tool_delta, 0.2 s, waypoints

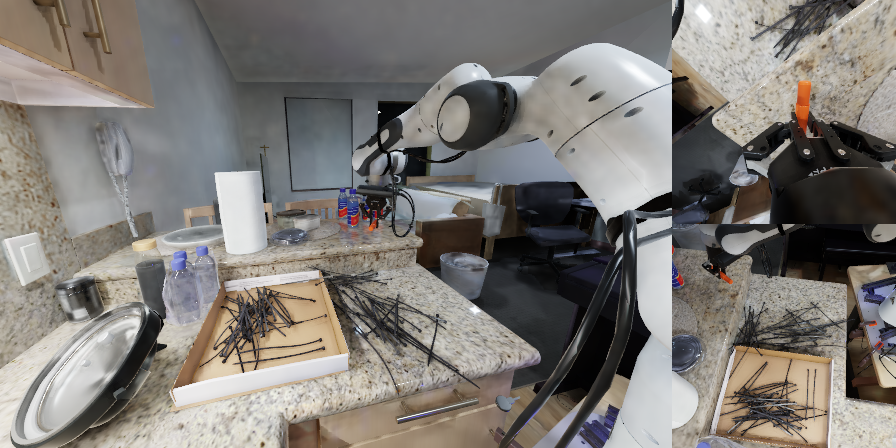R 151 241 927, -4 99 15, -94 -9 34, 22. Camera 416, -1 25 97, 100 3 0

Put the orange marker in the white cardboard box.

R499501499499500500478
